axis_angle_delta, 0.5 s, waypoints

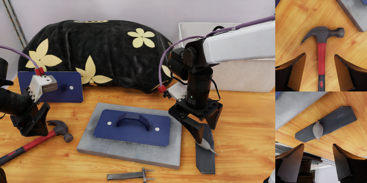R 217 -194 64, -7 -6 -100, 72 -70 -1, 65. L 231 286 67, 37 -46 -81, -76 -65 1, 65. Camera -155 -23 549, 75 4 -67, 3 -100 -2

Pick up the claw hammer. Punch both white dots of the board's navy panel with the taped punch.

right position: -0.1 -0.1 -0.1; rotation: 0.56 -0.70 -0.45 0.9; gripper: 6.6
left position: 0.0 0.1 -0.3; rotation: 0.08 0.73 0.68 0.4; gripper: 6.6
